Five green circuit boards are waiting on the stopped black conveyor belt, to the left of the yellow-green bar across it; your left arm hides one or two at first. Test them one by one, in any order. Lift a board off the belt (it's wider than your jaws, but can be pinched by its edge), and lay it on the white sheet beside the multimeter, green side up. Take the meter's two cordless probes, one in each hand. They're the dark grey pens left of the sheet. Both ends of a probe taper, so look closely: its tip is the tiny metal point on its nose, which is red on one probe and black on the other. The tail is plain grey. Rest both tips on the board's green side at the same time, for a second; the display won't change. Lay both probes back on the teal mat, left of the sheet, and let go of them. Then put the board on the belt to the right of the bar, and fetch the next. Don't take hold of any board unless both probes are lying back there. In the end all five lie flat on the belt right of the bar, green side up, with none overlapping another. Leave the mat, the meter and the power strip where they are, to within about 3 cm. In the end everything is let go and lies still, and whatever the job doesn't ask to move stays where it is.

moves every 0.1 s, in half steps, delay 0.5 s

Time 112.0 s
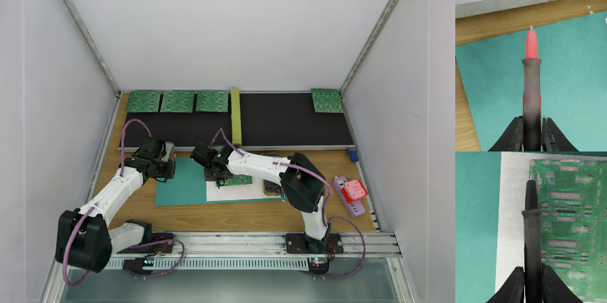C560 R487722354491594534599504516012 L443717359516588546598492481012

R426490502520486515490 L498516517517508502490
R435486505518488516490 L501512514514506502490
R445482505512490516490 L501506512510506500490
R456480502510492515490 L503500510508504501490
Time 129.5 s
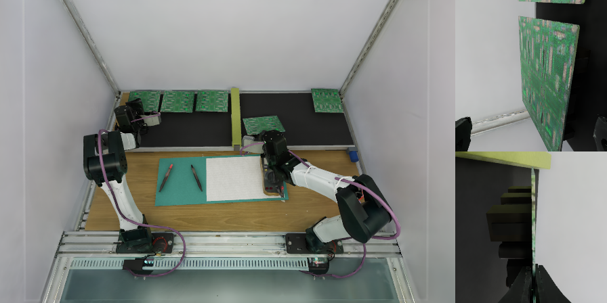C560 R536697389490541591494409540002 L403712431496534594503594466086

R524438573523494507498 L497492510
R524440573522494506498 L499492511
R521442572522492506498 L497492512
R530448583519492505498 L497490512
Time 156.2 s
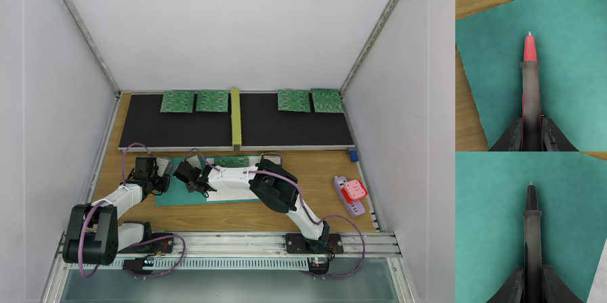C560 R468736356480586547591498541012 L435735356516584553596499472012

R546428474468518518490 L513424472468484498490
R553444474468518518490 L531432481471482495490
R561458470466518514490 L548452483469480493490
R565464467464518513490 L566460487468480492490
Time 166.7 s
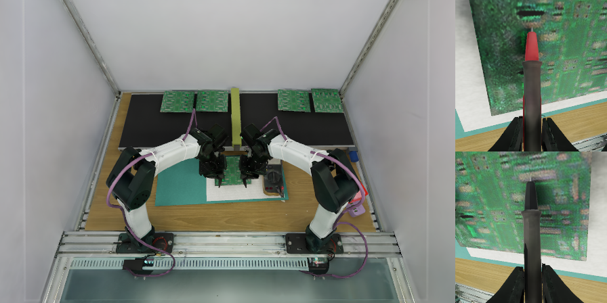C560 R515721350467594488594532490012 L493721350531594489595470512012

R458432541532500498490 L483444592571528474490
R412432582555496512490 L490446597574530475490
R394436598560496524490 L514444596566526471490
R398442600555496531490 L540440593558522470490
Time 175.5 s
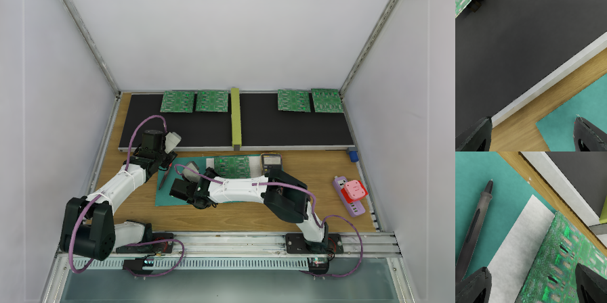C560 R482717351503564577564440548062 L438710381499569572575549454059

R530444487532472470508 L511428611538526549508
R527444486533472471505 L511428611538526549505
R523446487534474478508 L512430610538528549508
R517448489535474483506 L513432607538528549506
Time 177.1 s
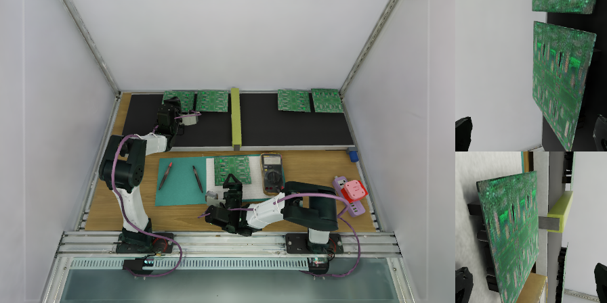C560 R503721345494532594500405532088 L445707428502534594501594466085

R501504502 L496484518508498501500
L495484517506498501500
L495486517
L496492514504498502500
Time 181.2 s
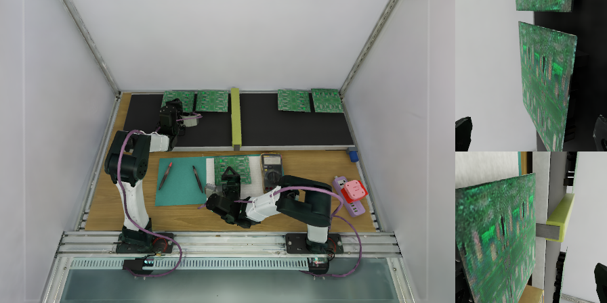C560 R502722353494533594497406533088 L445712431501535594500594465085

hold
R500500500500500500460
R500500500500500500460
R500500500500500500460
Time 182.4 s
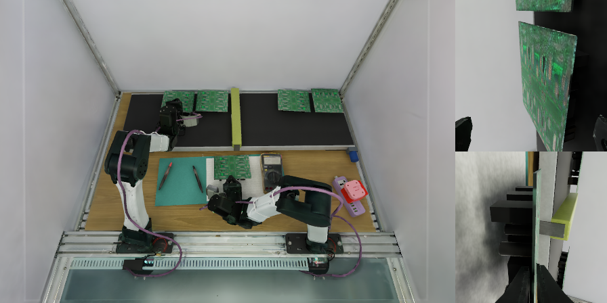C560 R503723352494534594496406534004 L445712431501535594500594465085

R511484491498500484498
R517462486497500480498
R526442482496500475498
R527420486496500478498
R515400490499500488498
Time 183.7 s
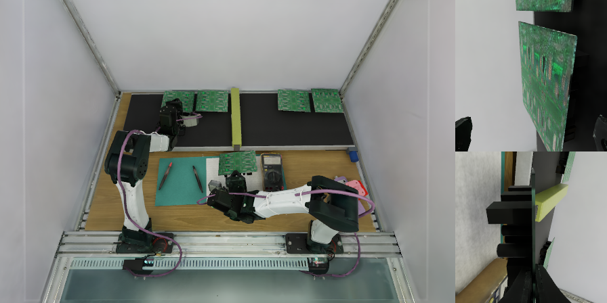C560 R508708351499537593485408537003 L445712431501535594500594465085

R485446578511488524498
R489460577510488520498
R499462582511490517498
R500464581511488514498
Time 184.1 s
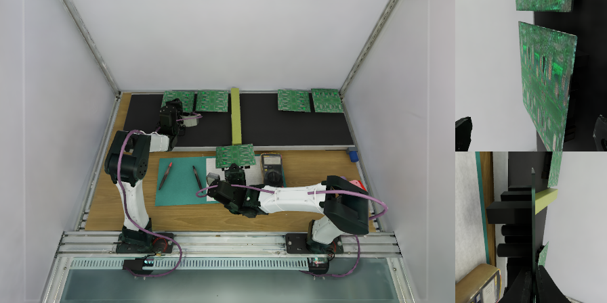C560 R506698355495538593491408537003 L445712431501535594500594465085

R500464587510488513498
R504470589510490510498 L501508502
R503470592510490510498 L501514504
R502462593511490511498 L499520506
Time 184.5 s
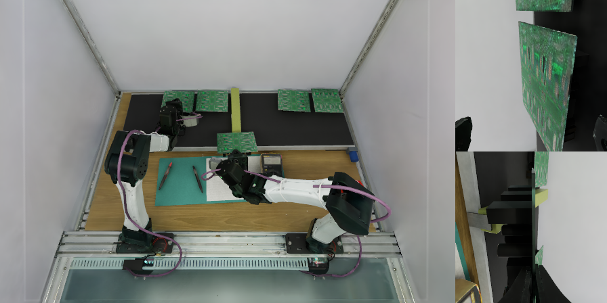C560 R507694367493536593496407536003 L445712431501535594500594465085

R487448571515488516498 L499512506
R485440575518488516498 L501500507
R486438580519488518498 L500488510
R495440598518490516498 L500486510
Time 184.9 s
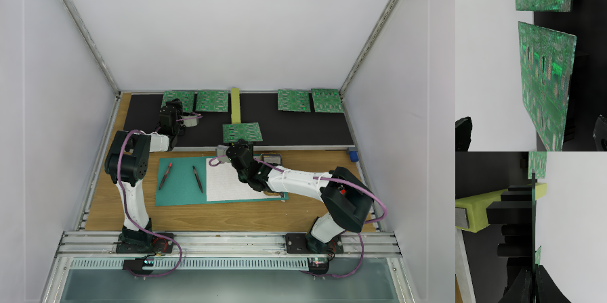C560 R513696379494538592494407538003 L445712431501535594499594465085

R496440582518494516498 L499488508
R495440581520492515498 L499492506
R492440580520490515498 L501494507
R498440598520492515498 L500492510
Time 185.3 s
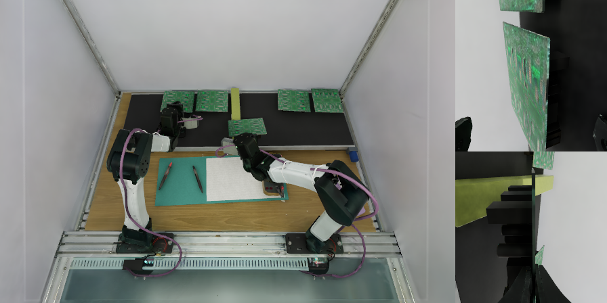C560 R517699389495541591492409540003 L445716431501537593499593463085

R499438582520494515498 L501492507
R503442584518494514498 L501492507
R500452581516492510498 L499494506
R503454594515490509498 L499494508
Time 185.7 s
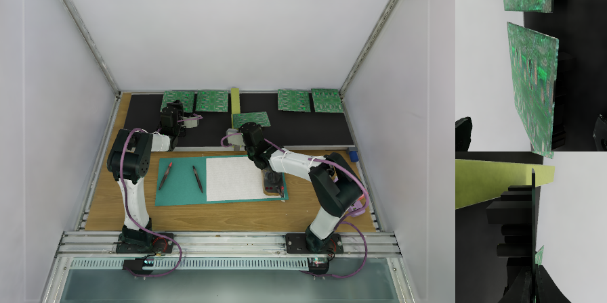C560 R522700399496543590492410542003 L445716432501536593499593464085

R513448604517494509498 L499496508
R514442606519494511498 L499496508
R510436604521494511498 L501498507
R497434581521492511498 L501498504
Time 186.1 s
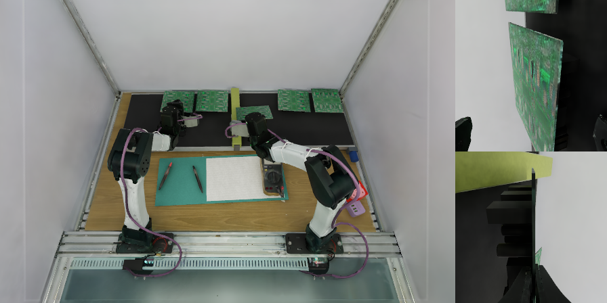C560 R526701410497543590493410543003 L445715433501536593499593464085

R497438581526492510498 L501498504
R500444587530494512498 L499498506
R502446590533494512498 L501498507
R500470571530496512498 L501498507
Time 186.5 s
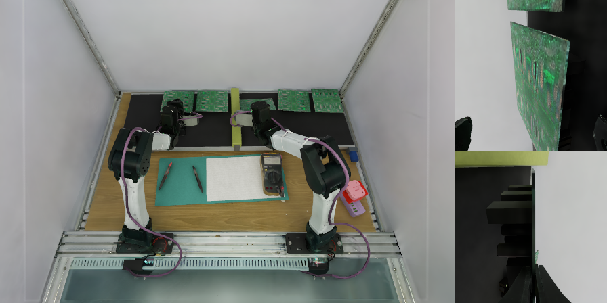C560 R531702423499544590494410544003 L445715434501535594500594465085

R494478548530496512498 L502500506
R483478534530494512498 L501502504
R478462527530494512498 L501502504
R479472522525494509498 L501502504
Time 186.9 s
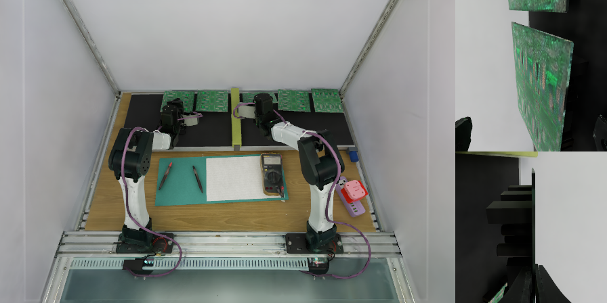C560 R534704433499543590495410543003 L445715434501535594500594465085

R481482515521494507498 L501502504
R483488514518494506498
R483494511515494506498 L501504502
R483492508514494504498 L502506499
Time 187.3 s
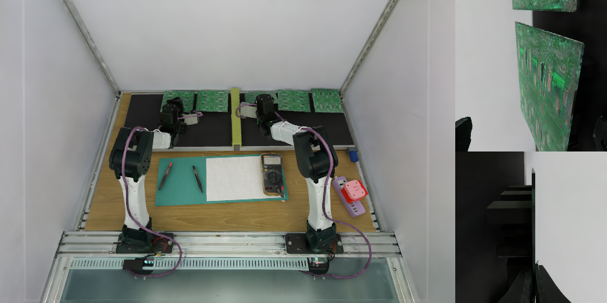C560 R536710438501541591497409541003 L445714435501534594500594466085

R484498505511494504498 L501502502
R485502504511494504498 L502502503
R484508502510494503498 L501498504
R486508501508494504498 L502498503
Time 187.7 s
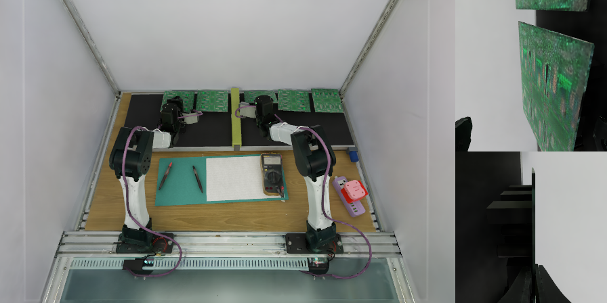C560 R535711440500539592498408539003 L445714436501533594500594467085

R487508500507494502498 L501498502
R489508499504494502498 L503494500
R486508498504494502498 L502494499
R486508498504492502498 L502496499
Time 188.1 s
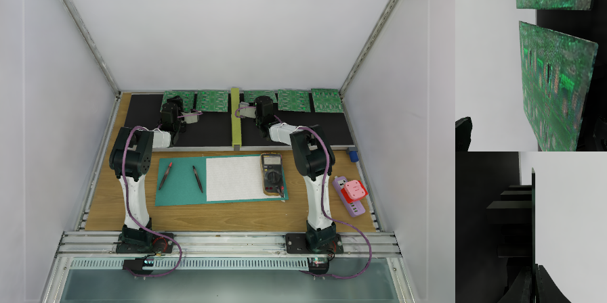C560 R535711441500537593499407537003 L445713437500533594500594467085

R486508498504492502498 L502496499
R487508500504494502498 L502494499
R486506498503494500498 L502492499
R489506499503494500498 L502494499
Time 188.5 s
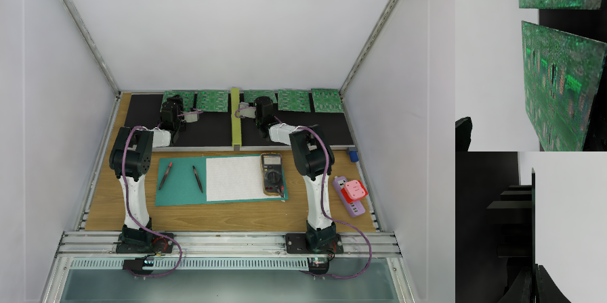C560 R535711441500536593499407536003 L444713437500534594500594466085

R494504499 L502492499
R497502500 L502492499
R494502499 L502490499
R492502499 L500490500
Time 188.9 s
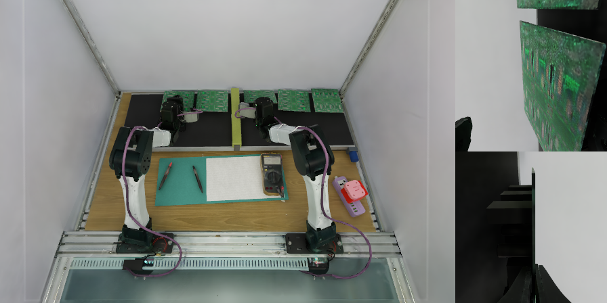C560 R535712441500535594499406535003 L444713437500535594500594465085

R493502498 L500490500
R494502499 L501490502
R497502500 L501490502
R494502499 L503490500
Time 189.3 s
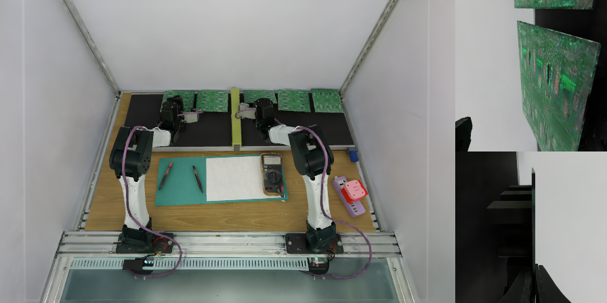C560 R535712441500534594499406534003 L444714437500535594500594465085

R496502498 L503490500
R496502498 L503490500
L503490500
R498502497497500500514 L502492503
R498502494497500500508 L501494504
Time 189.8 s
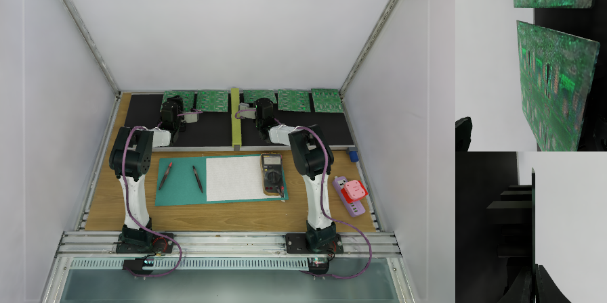C560 R535712441499534594499406534003 L444714437500536593499593464085

R498506491499500498540 L501498504500498500477
R507504492502504499532 L500502503500498500477
R509498495504508499540 L500506500498498501460
R510490500508510501528 L500502500500498500472
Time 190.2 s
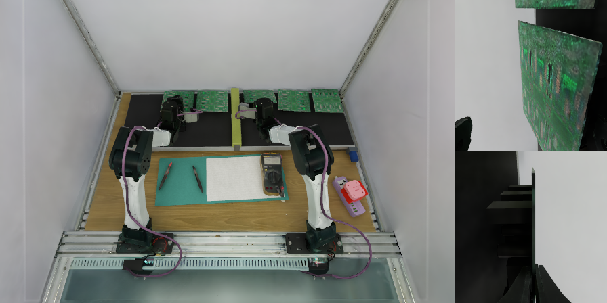C560 R535712441499534594499406534003 L444713437500535594500594465085

R511480504511510501538 L500500503501498502460
R511476507511510501524 L500500503503498500462
R511476507511510501512 L500498503503498500473
R514484504507512499500 L501498502503500500495
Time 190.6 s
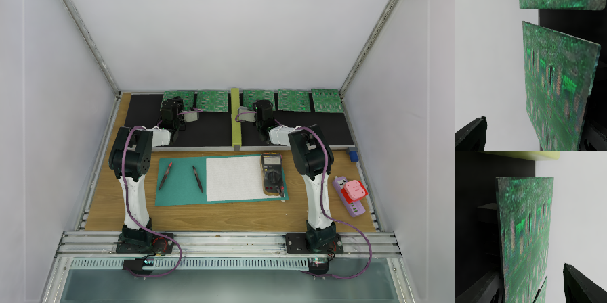C560 R533716439494538592497408538047 L445713438501535594500594465059

R514484504507510499500 L500504500
R514484504507512499500 L500506500
R511484504506510501500 L500506500
R507480492508510501500 L502508486494500502499
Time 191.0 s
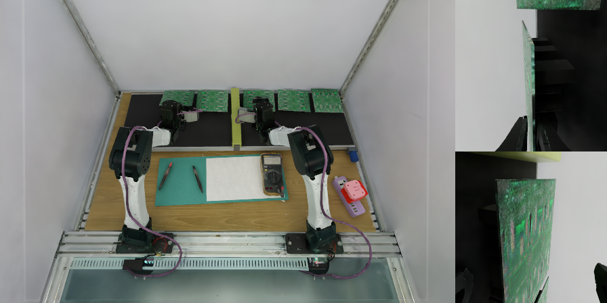C560 R533717439494537593497407537088 L445713438501535594500594465004

R501476479508508504500 L500508474488498501499
R503488452498508504500 L499494453484498502499
R508496430488508504500 L494480434481496505499
R509460434477514516496 L492444412484494505499
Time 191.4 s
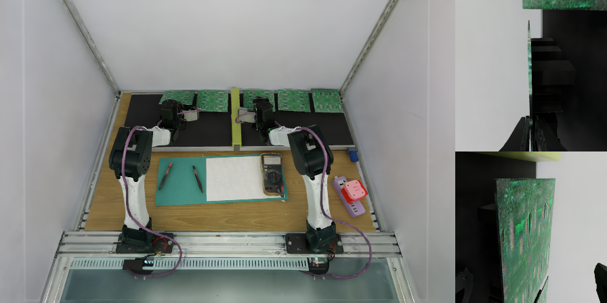C560 R533716439494537593497407537088 L445712438501534594500594466002

R510426451471522528500 L494414405490492503499
R513400462471526538492 L511398397501488502499
R514380466477530546495 L527398392510484500499
R517396456483530546492 L544442397509482498499
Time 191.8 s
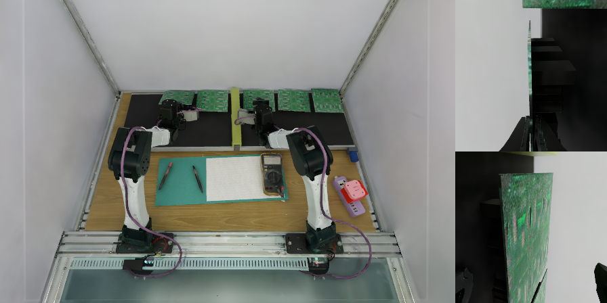C560 R534716436498534594498406534088 L444711436500537593499593463002

R517426444483526544495 L548486406504484499499
R518456435482524539500 L544514417500482500499
R521474430483522536494 L535526422497480502499
R523488423482522535494 L533518423498480501499
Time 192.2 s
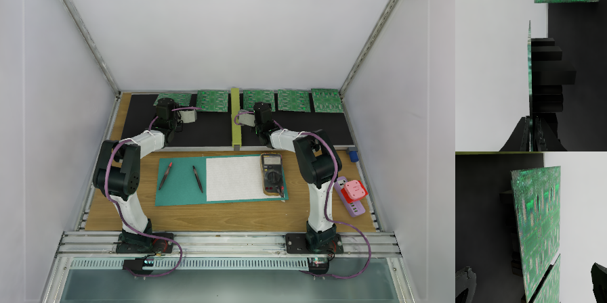C560 R534711428500546589510412546082 L445696423497539592498592461002

R525492419482520535500 L534506420503482500499
R517488438487516528500 L516502439502484499499
R517486438487516528494 L517504441503484500499
R518486435488516530494 L521508440501482502499
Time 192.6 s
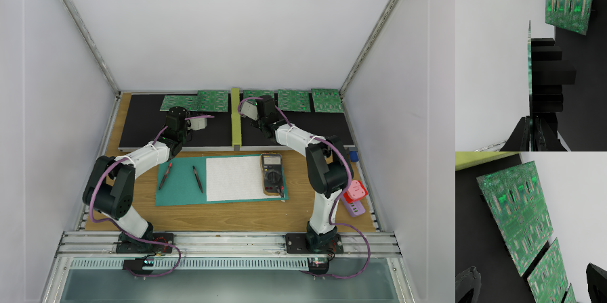C560 R536701422501552586532419549075 L456691409495535593498593464002

R522490424485518532500 L531514430500484503499
R517488438487514526500 L523514439500486503499
R517486441488516527495 L519516440498486504499
R519490440487516528495 L513520439498484507499
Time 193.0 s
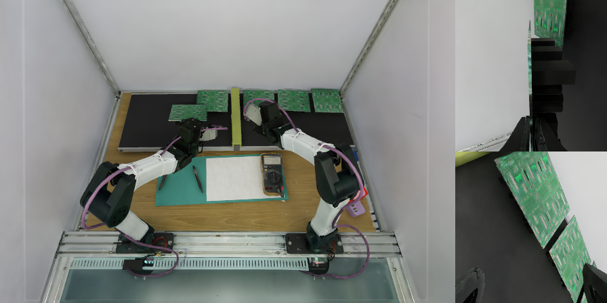C560 R539702412502558581546427551070 L465691399493535593498594465002

R525500425482518529500 L523524429497482510499
R520494438484516525500 L520520441499486508499
R522492437485516527494 L521516440500486510499
R523496436484518528494 L517514444501484512499
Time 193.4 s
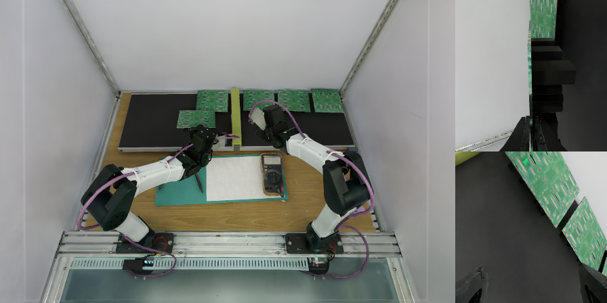C560 R542701404501562578558436550065 L474692390493535594498594465002

R528502422481520530500 L525514435503484513499
R520498438484516525500 L520512448501486512499
R522498437485516527495 L520510448503486513499
R524502433484518528495 L516508446504484515499
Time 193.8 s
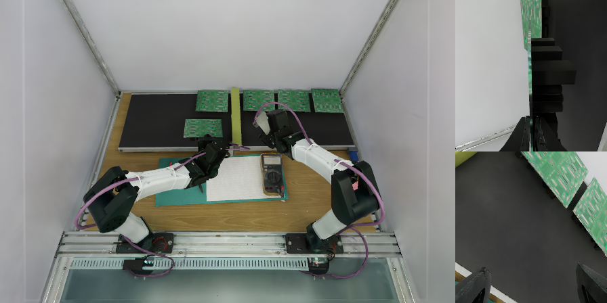C560 R544701396499566575568445549060 L482694381492536593496593464002

R529506421481520530500 L523508439505486516499
R533502418479522532494 L536510433507488512499
R531500420479524532494 L539510436509490508499
R531506420476522531500 L537508443511488504499
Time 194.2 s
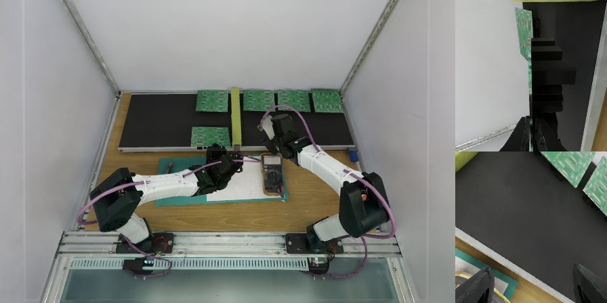C560 R546701388496570571576456547055 L489695371492536593494593463002

R525510435479518524500 L518504461512486506499
R523512436480518523494 L517520469513488500499
R522510434480518523494 L517536476513488494499
R524510427481518525500 L528552478515490490499
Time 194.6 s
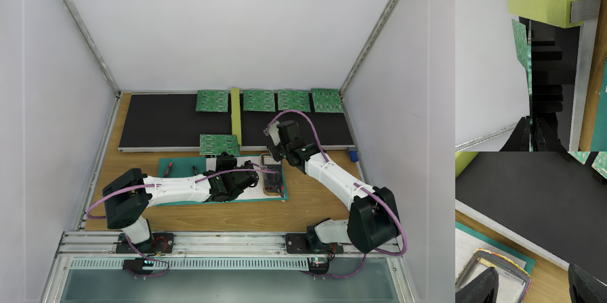C560 R548701379492573568584469544049 L498696362492537593494593463002

R524504440485516522500 L525542483515492493499
R522504444485516520500 L515544493515494493499
R520506451485514517500 L503538508515492493499
R519510452487512516500 L497544512515492493499
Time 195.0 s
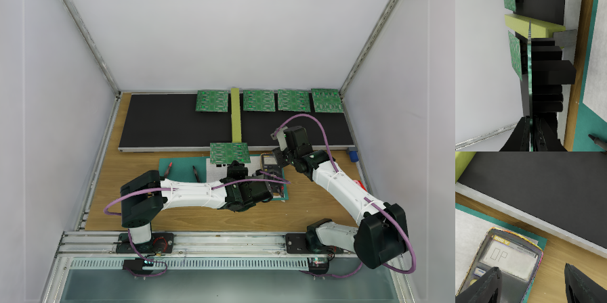C560 R551702371488576564590482539043 L507699355493537593500593463002

R518508461487510513500 L487546510512492503499
R513504472492508509500 L477550506510494510499
R508500481493506508500 L472540504510494515499
R508498484497506505500 L468538502510494515499
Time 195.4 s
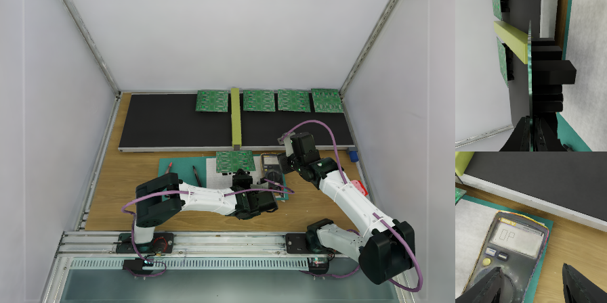C560 R553701364485577562594492533042 L513707352495538592505593463002

R509498485497504505500 L468538502509494518499
R507498487495504504500 L466538502509494521499
R507498487495504504500 L466534502509494521499
R509500488494504502500 L466532502507494522499
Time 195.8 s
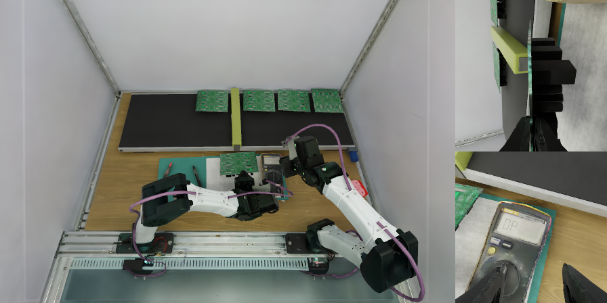C560 R554701360483578561595497530042 L515712353497537593511593464002

R509500488494504502500 L466532502507494522499
R509500488496504501500 L466528502509494521499
R509500488496504501500 L466524502509494521499
R507498489 L464518500509494521499
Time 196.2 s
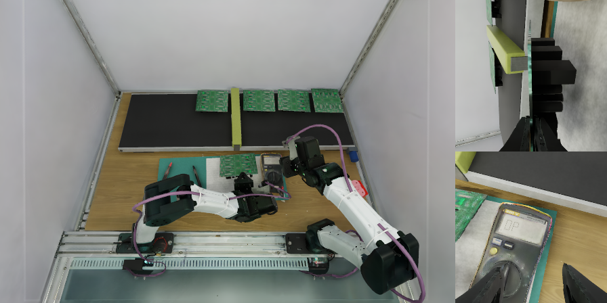C560 R554701360482577561595498530042 L515716353497537593511593464002

R507498492 L466516502509494521499
R505498496 L466516502509494521499
L466516502509494521499
L467514500508494519499
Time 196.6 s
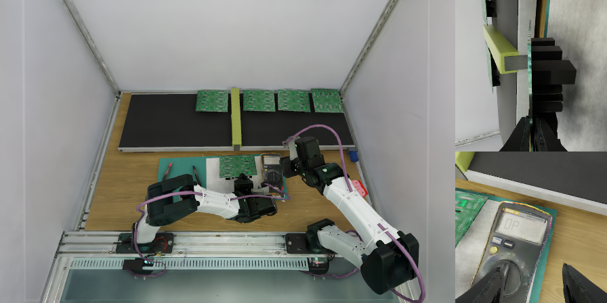C560 R554701360482577561596499530042 L514719352497537593509593463002

R497496502 L473510501505496516499
R497496502 L480504500504498512499
R498496504 L487500500502498506499
R498496504 L496498501
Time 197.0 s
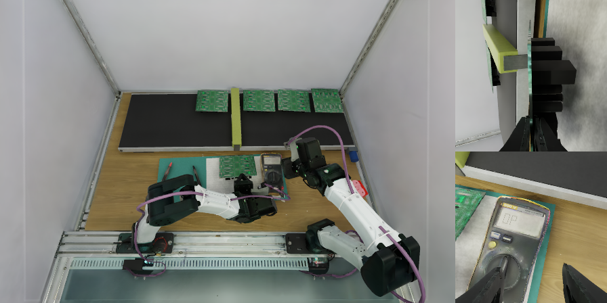C560 R555701358483578560596499528042 L514719353496536593508593464002

R498496504
R498496504
R498496504
R498496504
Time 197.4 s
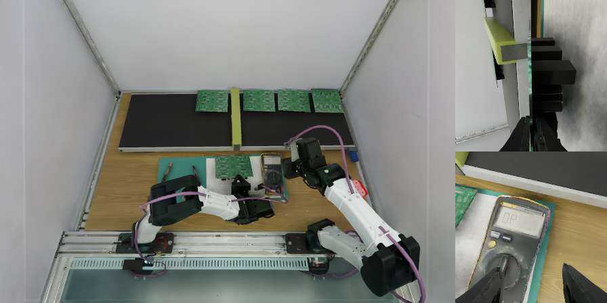C560 R555701358483579560596499528042 L510721352491533594502594467002

R498496504
R498496504 L504498502
R498496504 L504498502
R497496502
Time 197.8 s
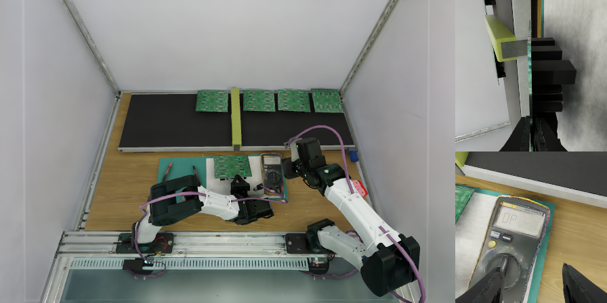C560 R555701358483579560596499528042 L510721352491533594501595467002

R500496503
R500496503 L503498500499500498514
R498496501 L503498500499500498507
R500496503 L503498500499500498505
R500496503 L504500502
R498496501 L506500501
L504500499
hold
L503502500499502498540
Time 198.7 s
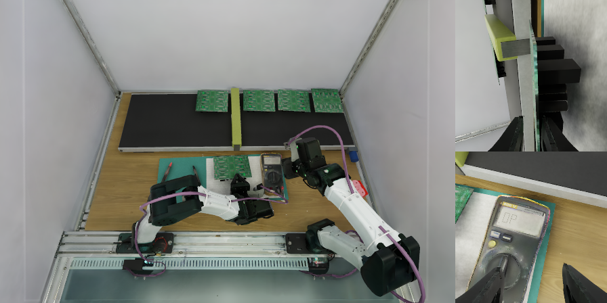C560 R555701358483579559596499528042 L509721352490532594500595467010

L502502499499502498540
L502502499499502498540
L502502499499500498540
L502502499500502500536
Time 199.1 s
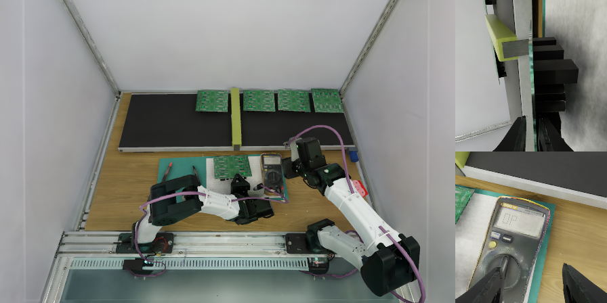C560 R555701358483578560596499528042 L510720353490532594500595467008

L500502500498502501518
hold
L499504498
L496504498
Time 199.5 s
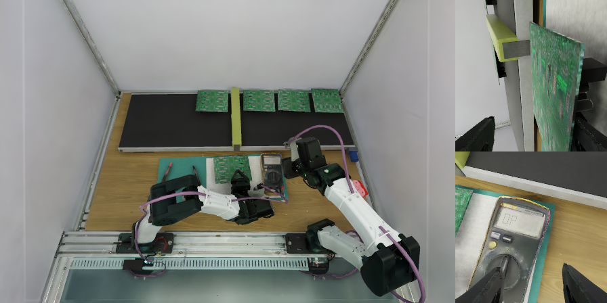C560 R555701358483578560596499528042 L510720353491532594501595468061

L496504498
L488506484499500508500
L478510469498498517500
L474512447495498519500
